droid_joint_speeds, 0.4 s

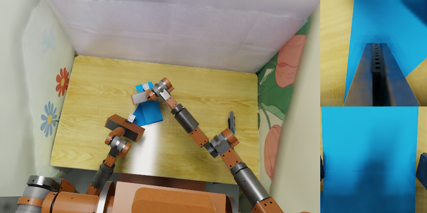R joints 151 -116 -131 -43 16 83 25, 514 131 45, 34 14 -93, 39 -92 0, 83. L joints -75 -104 130 -128 26 92 -3, 378 181 18, 49 -17 -86, -35 -94 0, 0. Camera 72 36 1247, 31 2 -95, 11 -99 2

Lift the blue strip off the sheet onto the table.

[-0.03, -0.01, 0.10, -0.01, -0.10, 0.01, -0.05, 0.12, 0.00, 0.00, 0.00, 0.00, 0.00, 0.00, 0.00, 1.00]
